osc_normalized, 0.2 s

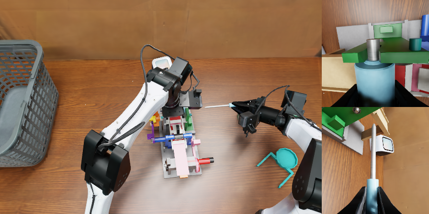R 414 -237 145, 55 76 -35, 50 4 86, 13. L 401 -11 156, 20 -15 -97, -98 -8 -19, 38. Camera 20 36 866, 48 0 -88, -2 -100 -1

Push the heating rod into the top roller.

[0.000, 0.000, 0.000, 0.000, 0.000, 0.000, 1.00, -0.004, -0.001, -0.032, 0.000, 0.000, 0.000, 0.44]
